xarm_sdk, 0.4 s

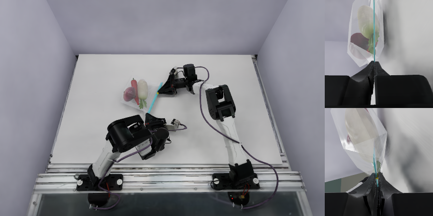R 478 34 41, 0 98 -22, -11 -21 -97, 7. L 322 93 46, 99 8 -13, -11 -22 -97, 2. Camera -170 29 967, 50 -1 -86, -1 -100 0
right.set_servo_cartesian([477.8, 34.1, 41.4, -102.6, 6.1, -1.5])
right.set_gripper_position(63)
left.set_servo_cartesian([321.8, 93.3, 45.7, -97.8, -11.8, -83.5])
left.set_gripper_position(15)

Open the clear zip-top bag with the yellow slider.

right.set_servo_cartesian([528.9, 10.0, 47.3, -104.3, 4.0, -8.4])
right.set_gripper_position(0)
left.set_servo_cartesian([321.1, 93.1, 45.8, -97.8, -11.8, -83.4])
left.set_gripper_position(0)
